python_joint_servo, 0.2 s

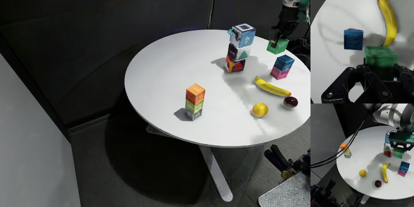R joints -25 45 2 -91 -5 136 -19, 640 -271 189, -1 -2 -100, 1 100 -2, 48. Camera 152 533 657, 65 -24 -72, -42 -90 -9
arm.servo_j([-0.435, 0.783, 0.043, -1.594, -0.080, 2.370, -0.326])
arm.gripper.move(0.048)

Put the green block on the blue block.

arm.servo_j([-0.501, 0.775, 0.052, -1.623, -0.062, 2.392, -0.416])
arm.gripper.move(0.009)
